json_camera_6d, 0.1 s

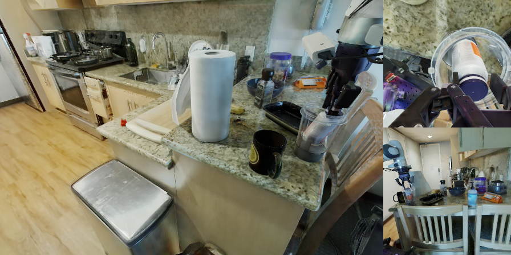R 367 -48 491, 6 80 60, 31 -59 75, 45. Camera 383, -2 -85 -53
{"arm": {"position": [0.367, -0.048, 0.491], "rotation": [-0.948, -0.147, 0.284, 0.314, -0.586, 0.746], "gripper": 0.045}}

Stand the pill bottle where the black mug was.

{"arm": {"position": [0.370, -0.042, 0.492], "rotation": [-0.956, -0.133, 0.262, 0.289, -0.591, 0.753], "gripper": 0.045}}
